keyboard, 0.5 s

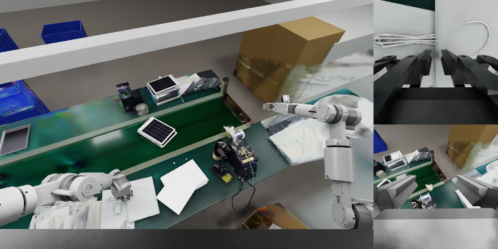R 438 639 648, -2 65 76, 100 3 -1, 74. L -367 1124 338, -10 99 0, 95 10 31, 19. Base. Camera 1183, 0 77 63, 100 0 0

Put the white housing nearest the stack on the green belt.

R> r1 L> d1 f7
